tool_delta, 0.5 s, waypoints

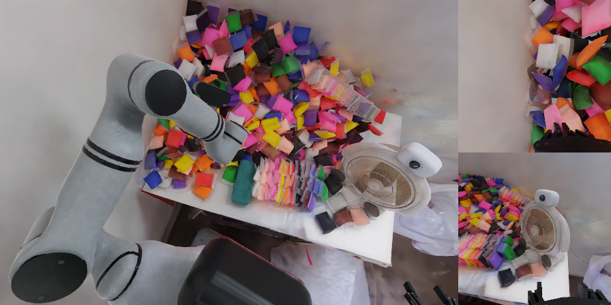R 459 588 -131, 11 60 79, 99 -3 -11, 64. L -153 620 380, -47 64 61, 81 58 2, 7. Camera 796, -1 94 35, 100 1 0

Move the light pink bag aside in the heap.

L466466514509500509493
